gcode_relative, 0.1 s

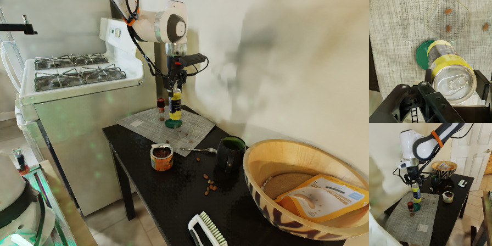R 628 144 188, -1 -2 -100, -99 -14 1, 58. Camera 108 -429 515, 61 59 -53, 71 -70 4

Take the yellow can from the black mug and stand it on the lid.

G91 G1 X0.2 Y3.6 Z-2.6 A0.0 B0.0 C0.0 S17.6
